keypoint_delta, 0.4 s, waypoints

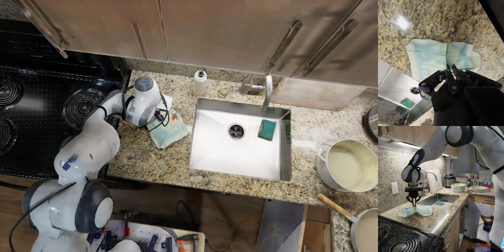R -161 1049 387, -1 100 2, -56 -2 83, 14. Camera 1131, 0 95 30, 100 0 0

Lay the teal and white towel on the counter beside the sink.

R551514608484498502520500486
